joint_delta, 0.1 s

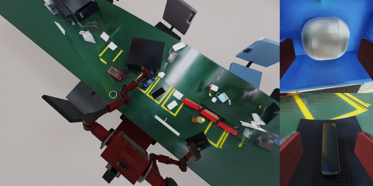R joints 103 -105 -43 -123 8 66 -30, 448 -566 85, 78 -38 -49, -44 -90 0, 56. L joints -146 -104 94 -45 -6 96 -86, 686 275 47, 7 -19 -98, 94 -31 13, 69. Camera 288 94 1472, 15 12 -98, 62 -79 0

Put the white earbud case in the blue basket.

R500500500500500500500499 L489500498498497515497499
